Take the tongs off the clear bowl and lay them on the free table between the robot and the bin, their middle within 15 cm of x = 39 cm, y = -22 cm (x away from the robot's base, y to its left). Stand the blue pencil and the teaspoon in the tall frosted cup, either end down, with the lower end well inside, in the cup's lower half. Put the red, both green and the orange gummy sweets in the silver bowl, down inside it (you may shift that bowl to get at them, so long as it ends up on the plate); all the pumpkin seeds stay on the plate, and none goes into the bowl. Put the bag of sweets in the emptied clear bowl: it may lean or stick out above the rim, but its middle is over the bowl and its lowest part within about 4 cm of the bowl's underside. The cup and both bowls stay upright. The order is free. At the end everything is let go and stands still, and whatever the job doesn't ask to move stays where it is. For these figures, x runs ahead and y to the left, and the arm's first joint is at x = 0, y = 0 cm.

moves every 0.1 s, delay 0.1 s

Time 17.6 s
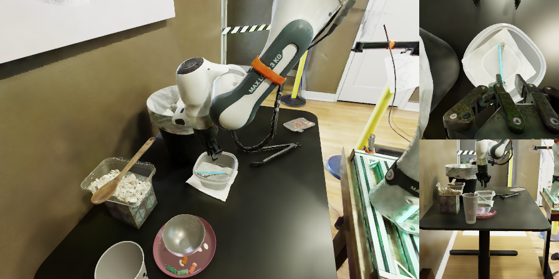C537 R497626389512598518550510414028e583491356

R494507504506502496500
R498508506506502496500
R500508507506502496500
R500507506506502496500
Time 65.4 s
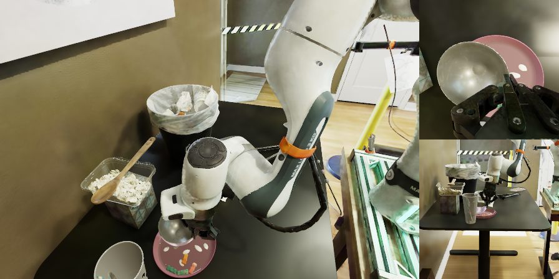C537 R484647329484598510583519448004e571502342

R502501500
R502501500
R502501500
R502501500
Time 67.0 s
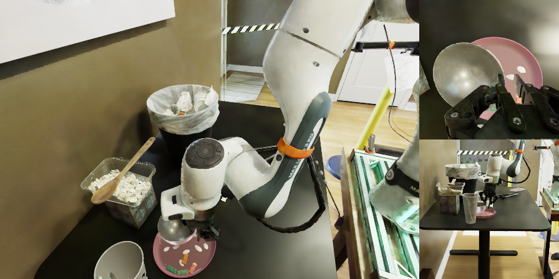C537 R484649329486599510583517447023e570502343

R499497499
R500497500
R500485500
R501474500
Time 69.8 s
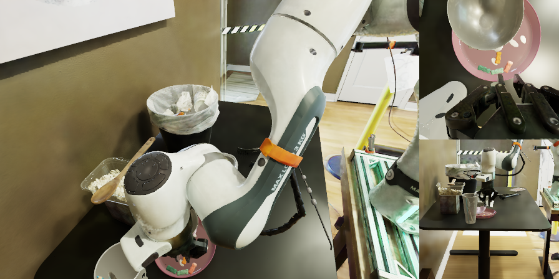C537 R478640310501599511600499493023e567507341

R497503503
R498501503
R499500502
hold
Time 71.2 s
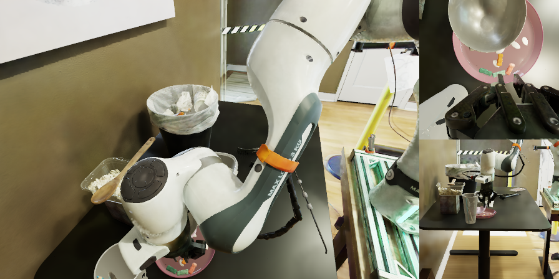C537 R477642311501599513600500491023e566509340

R500528514498505503500
R499533511497504504500
R499532507497503504500
R498526504497502503500
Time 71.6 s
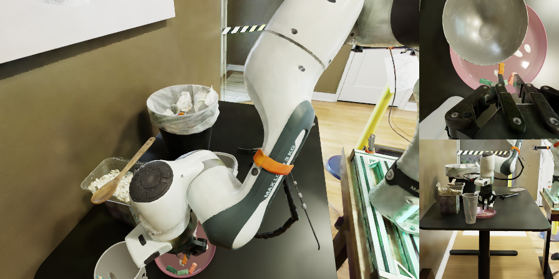C537 R477649316500599514599501487023e564511341

R498521501497501503500
R497516499497500503500
R496512498497500503500
R497509498497500502500
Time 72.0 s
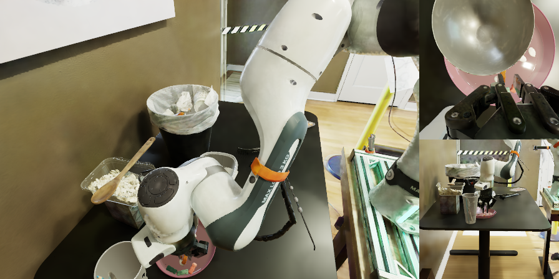C537 R478653317500599513599502486023e563514341

R497507498497500502500
R496506497498500502500
R496506498498500502500
R496506498497500502500
R496507498497500502500
R495507498497500502500
R495507498497500502500
R495508498497500502500
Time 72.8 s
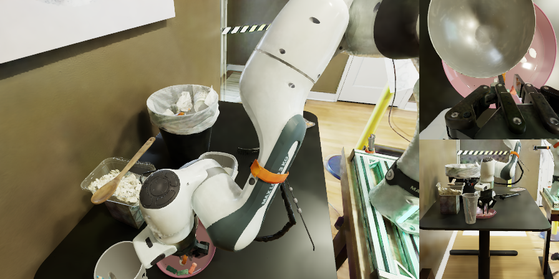C537 R478654317500599513599502486023e562514341

R495509498497500502500
R494511497497500503500
R494513497497500503500
R494511497498500502500
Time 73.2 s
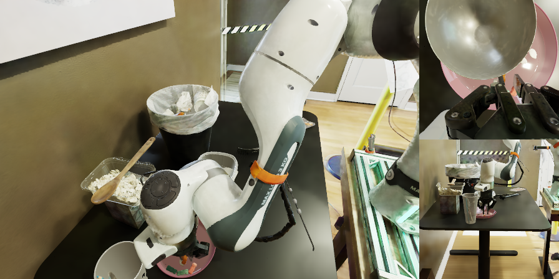C537 R478656317500599513599502486023e562515341

R494509497498500502500
R494507497498500502500
R493505497498500503500
R494505497498500503500
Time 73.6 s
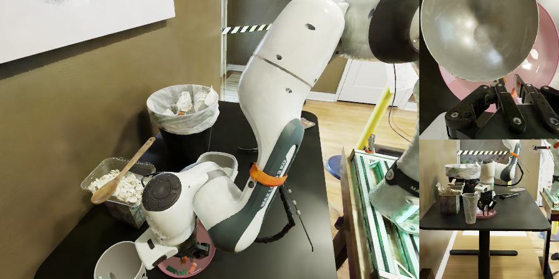C537 R478657318500599513599501486023e561516342

R494505497498500502500
R495505497
R497504498
R497502499
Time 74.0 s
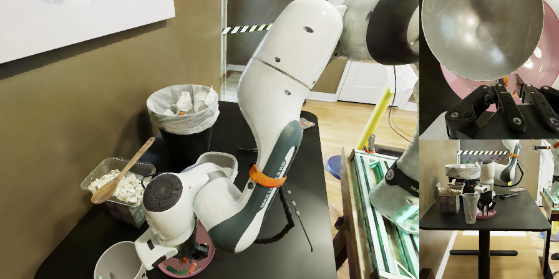C537 R477658317499599512599503486023e561516342

hold
hold
hold
hold
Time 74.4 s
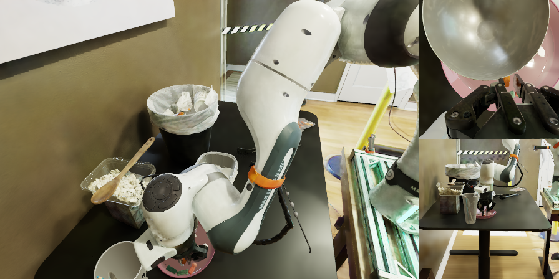C537 R477658317498599511599503486023e561517342

hold
hold
R501500500500500500477
R501500500500500500477
R501500500500500500481
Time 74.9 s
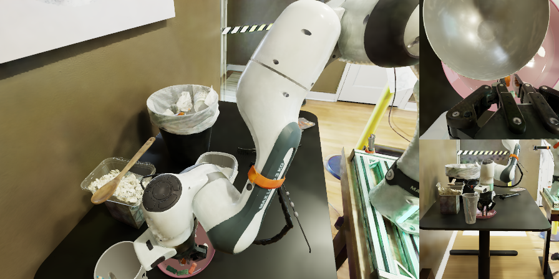C537 R477658317498599511599503486010e561517342

R501500500500500500490
R501500500500500500493
R501500500500500500493
R501500500500500500493
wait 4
R503487499
R504475497
R505458494
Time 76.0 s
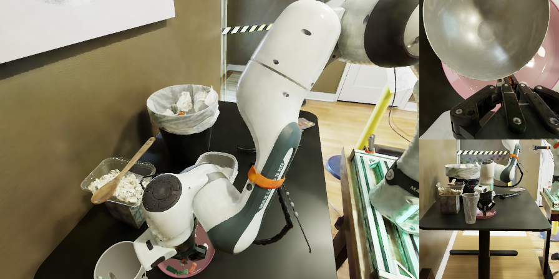C537 R476657316498599511599504486008e561516342

R507444492
R508440502499503500493
R509441513498506500493
R508457528496510501493
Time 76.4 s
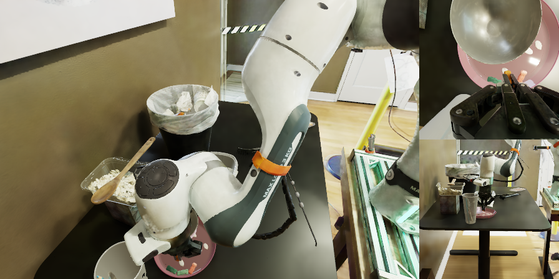C537 R473646315494599511599507485008e564511343

R507473539495513502493
R505487543493514503493
R502494542492515505493
R501504536492514506493
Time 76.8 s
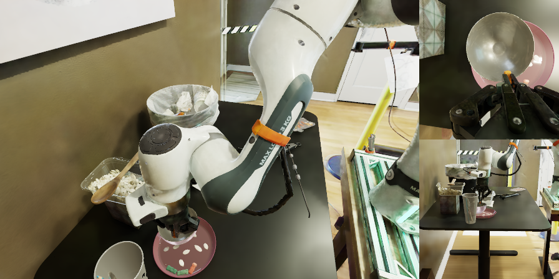C537 R471638327491599508596511474008e568505348

R500510531493514506493
R503508517495510503493
R503514506496506501493
R502518498497503500493
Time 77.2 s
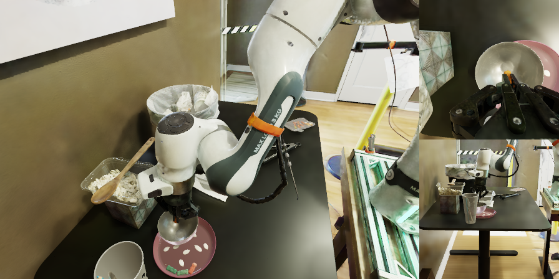C537 R471641338486599504592514463008e569505353

R501521496498502500493
R500519497
R499517498
R497513498
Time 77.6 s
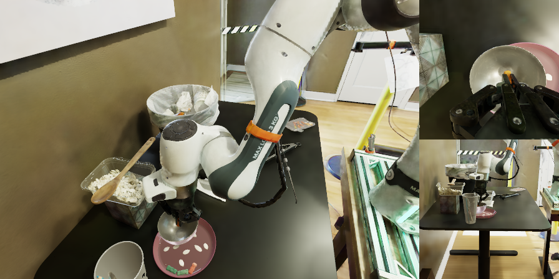C537 R472647338486599502591513462008e567508354

R495511498
R494509498
R494509498
R493510498
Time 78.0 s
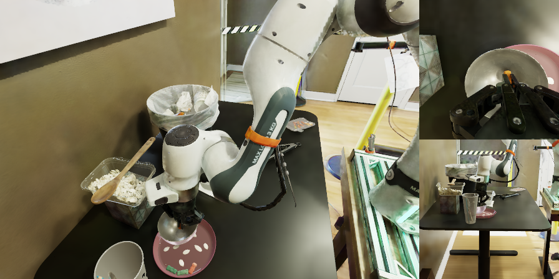C537 R473651338487599502591513461008e566510354

R493509498
R493507498
R493504498
R493502499
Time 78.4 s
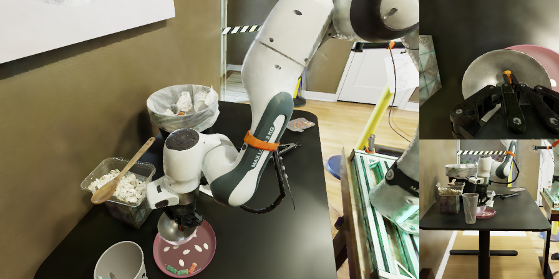C537 R473653338487599501591513461008e565511354

R494500499
R494500499
R495500499
R497501499
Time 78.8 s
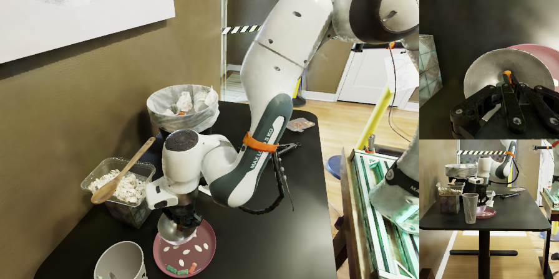C537 R472653338486599502591513461008e564512354

hold
hold
hold
hold
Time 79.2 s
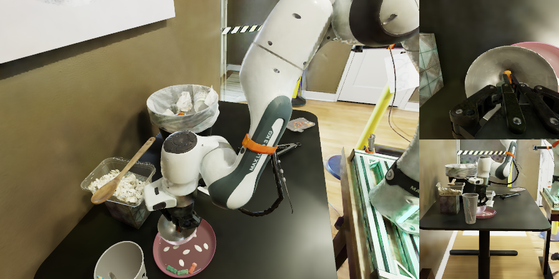C537 R471653338486599503591514461008e564512353

hold
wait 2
R500499500499500500515
R500499500499500500515
R500499500499500500515
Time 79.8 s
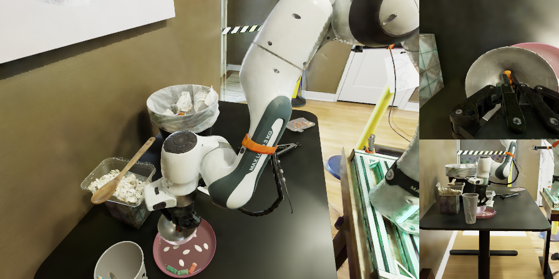C537 R471653338486599503591514461018e564512353

R501499500499500500505
hold
hold
hold
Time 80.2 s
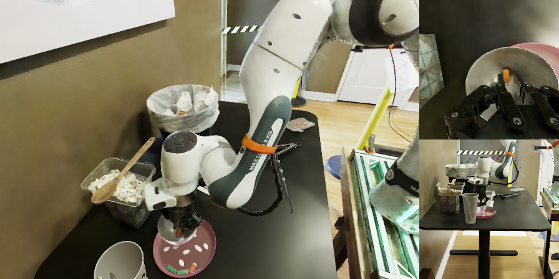C537 R471653338486599503591514461023e564512353

hold
R501499498
R501500498
R501500498
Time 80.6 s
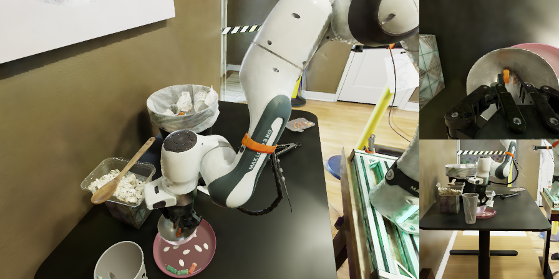C537 R471653338486599502591514460023e564512353

R501488499
R501476500
R503459498
R506445496
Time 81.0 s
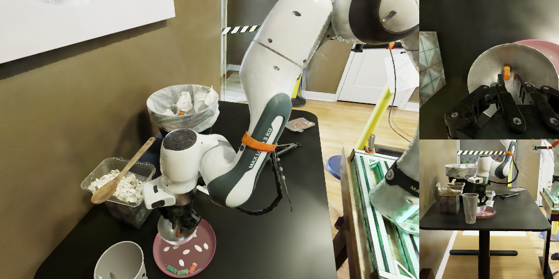C537 R469650337484599501591515461023e565510354

R516453484501496494500
R524465473501492491500
R528481464500489489500
R529492461500489489500
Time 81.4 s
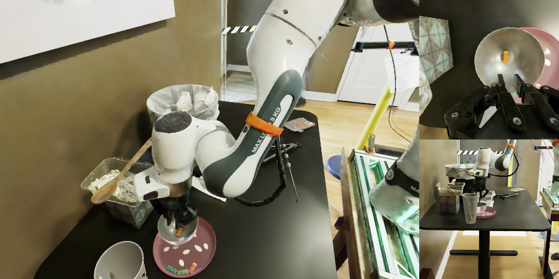C537 R470639331486599499593513465023e569505353

R523497474500492491500
R520500478500493492500
R517502481501494492500
R516503481501494493500
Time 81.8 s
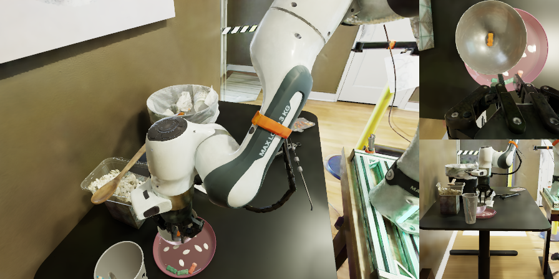C537 R475638320494600497597505474023e569504352

R513503483501495494500
R510506485501497495500
R508507488501499496500
R507508490501500496500
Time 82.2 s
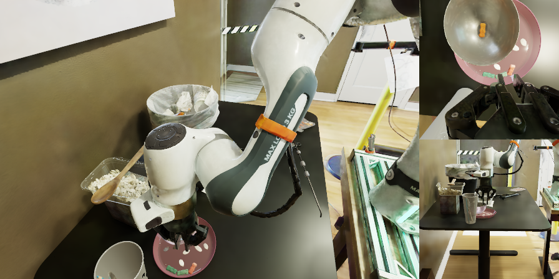C537 R478639315497600497598503478023e569504351

R506508492501500496500
R505507492501501497500
R505507492501501497500
R504506491
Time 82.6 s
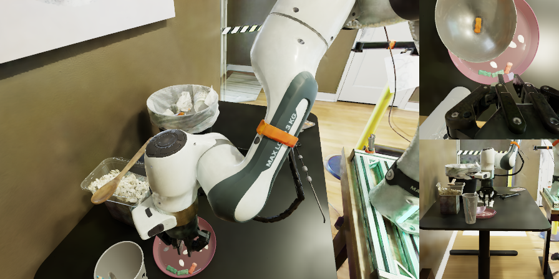C537 R479641314498600496598501479023e568505350

R503505493
R502503495
R500502497502502499500
R500501498502502499500
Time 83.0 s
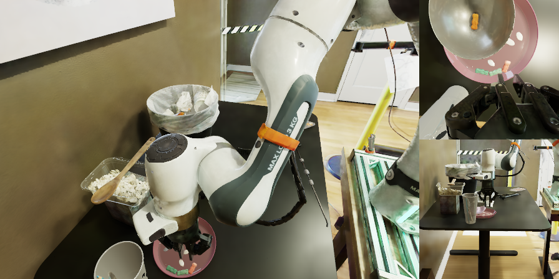C537 R480642312498600496598501480023e568506350

R500501498502502499500
R500501499502502499500
hold
hold
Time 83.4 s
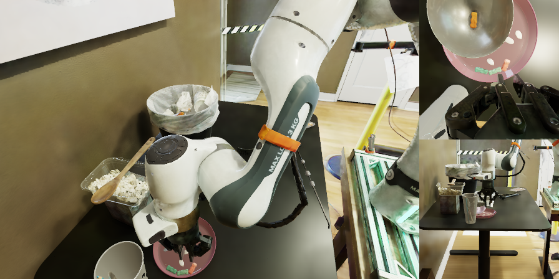C537 R480642311498600497598501479023e568506349

R499501502
hold
hold
hold
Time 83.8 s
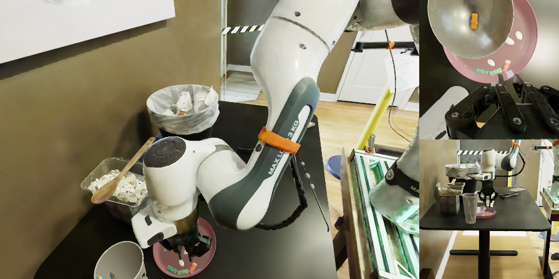C537 R480642312499600498598501479023e568506348

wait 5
R504509503
R508520506
R509528507
R509531506
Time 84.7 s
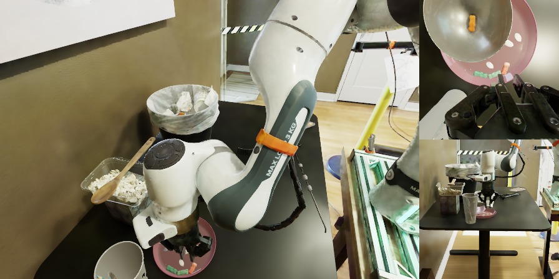C537 R482646313501600498597498478023e566508348

R506529504
R504522503499499503500
R501517502500498503500
R499513501500498504500
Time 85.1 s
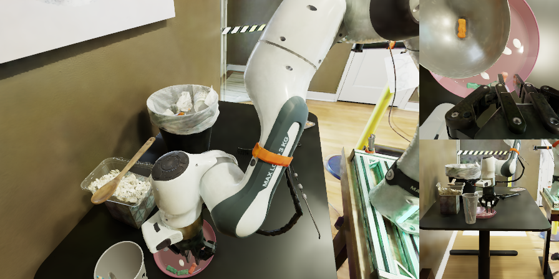C537 R484654314503600497597496477023e564511348

R498509500500498504500
R497506500500498504500
R497504500501498504500
R496503501501498504500
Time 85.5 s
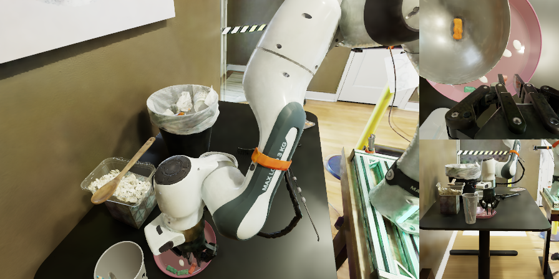C537 R484656314503600497597496477023e563512348

R496503501501498504500
R496503500501498504500
R495504500500499504500
R495504500500499504500
R495504501500499504500
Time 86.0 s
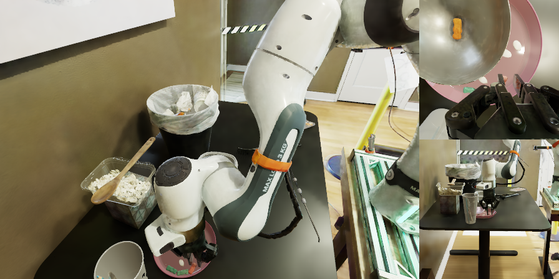C537 R484656314503600497597497477023e563513348

R495504501500499504500
R495505500500499504500
R495507500500499504500
R495509500501499504500
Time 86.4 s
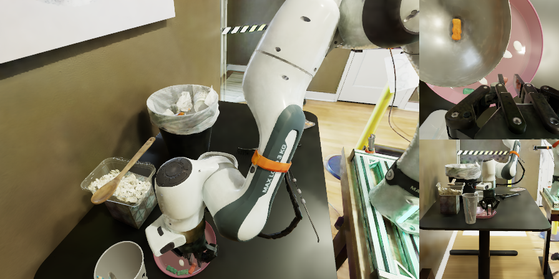C537 R485657314503600497597497477023e563513348

R495508500501498504500
R495506500501498504500
R494504499500499504500
R494502500500499504500
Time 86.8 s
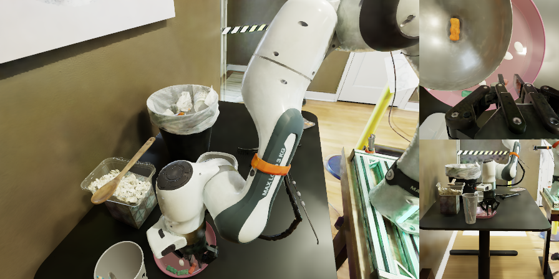C537 R485659314503600498597497478023e562514348

R494502500500499504500
R496502500500499503500
hold
hold
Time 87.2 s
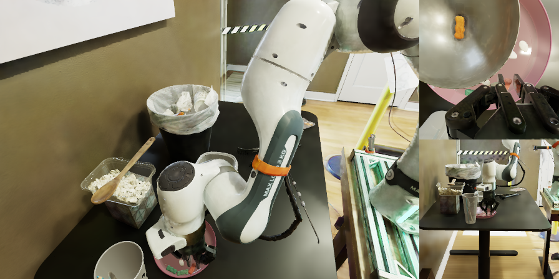C537 R483659314500600498598500478023e562515348

hold
R502500501
R502500501
R502500501
R502500501
R502500501
R502500501
R502500501
R502500501500500500477
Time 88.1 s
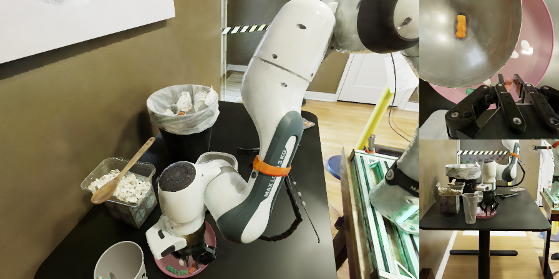C537 R483659314499600498598500479023e562515348

R502500501500500500477
R503500501500500499481
R504500500500500499491
R504500499500500499493
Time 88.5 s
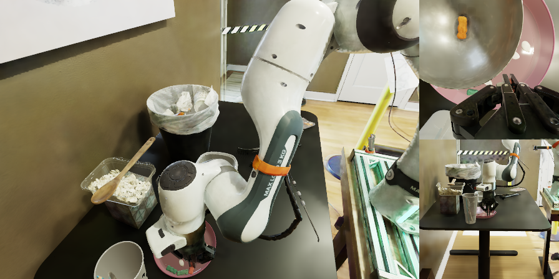C537 R482659314499600497598501478008e562515348

R503500499500500499493
R503500499500500499493
R503500499
R503500499
R503500499
R503500499
R504488500
R505476500
R504460500
R500444501
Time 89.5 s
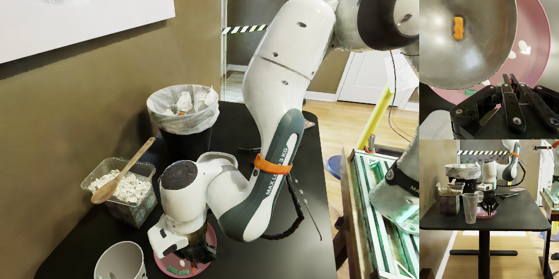C537 R484658314500600497598499478008e563513349

R495436508501502501493
R492434514501503501493
R488449526501507502493
R484464534501509503493
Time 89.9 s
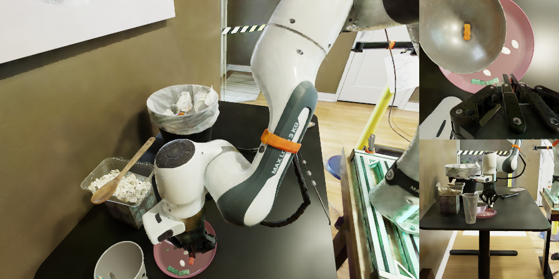C537 R483642317499600498597501475008e568505351

R481479539501511503493
R479487542501513503493
R476492542501514503493
R471493540501515504493
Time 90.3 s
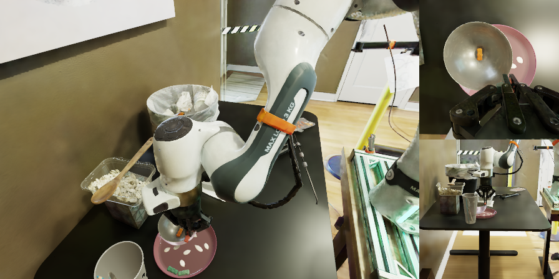C537 R481640328498600500594502467008e571503354

R469501532500512505493
R470510524499510505493
R473512513499507505493
R475517505498504504493
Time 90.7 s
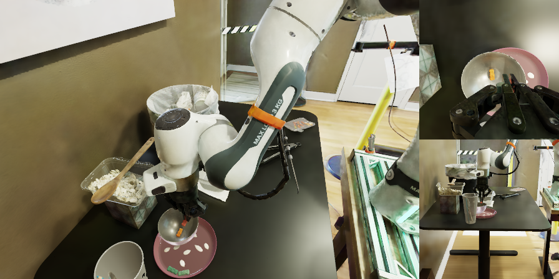C537 R478642340497600503590504456008e570504356

R476518500498502504493
R476517499499502504493
R476515499500501504493
R476510500500501504493
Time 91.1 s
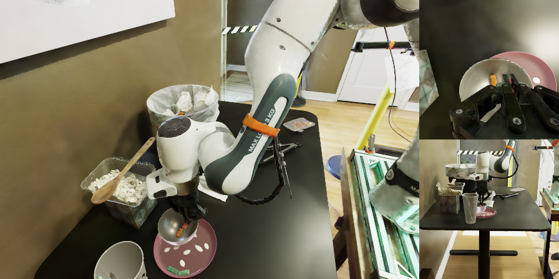C537 R478649340497600501589503454008e567508357

R476507500501501505493
R476505500501500505493
R476505500501500505493
R477506500501500505493
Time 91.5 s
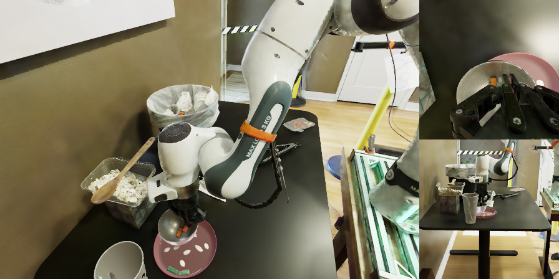C537 R478651340497600500589503454008e566510357

R477506501502500505493
R477504501502500504493
R477502501502500504493
R476499501502500505516
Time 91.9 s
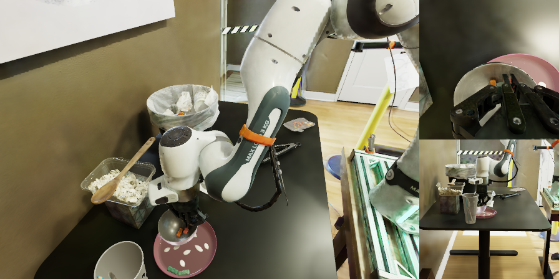C537 R478654340497600500589503454008e565511357

R477498502502500505516
R477497502502500505515
R478497501502500504506
R482498500501500503500
